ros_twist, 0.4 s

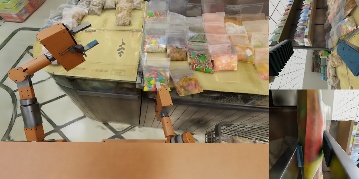R 432 -113 21, 99 11 -7, 6 1 100, 22. L 512 175 263, 62 -78 10, 7 -8 -99, 73. Base. Camera 63 0 575, 53 0 -85, 1 -100 0

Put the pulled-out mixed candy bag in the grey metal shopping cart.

right_twist: {linear: {x: 0.023, y: -0.011, z: 0.116}, angular: {x: -0.02, y: 0.07, z: -0.01}}
right_gripper: {position: 0.000}
left_twist: {linear: {x: 0.000, y: 0.000, z: 0.000}, angular: {x: 0.00, y: 0.00, z: 0.00}}
left_gripper: {position: 0.072}
cmd_vel: {linear: {x: 0.000, y: 0.000}, angular: {z: 0.000}}
